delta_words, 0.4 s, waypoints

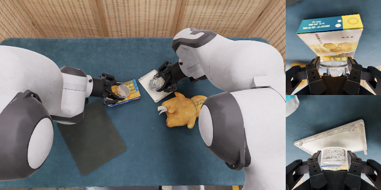R 74 840 383, -67 74 -12, 18 1 -98, 53. L -91 823 337, 75 64 14, -19 0 98, 56. Camera 874, 1 93 36, 100 -1 0

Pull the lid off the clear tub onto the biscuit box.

R left 1 up 1 near 1 tipaway 0 close 38 L left 1 down 1 away 1 tipaway 0 close 40
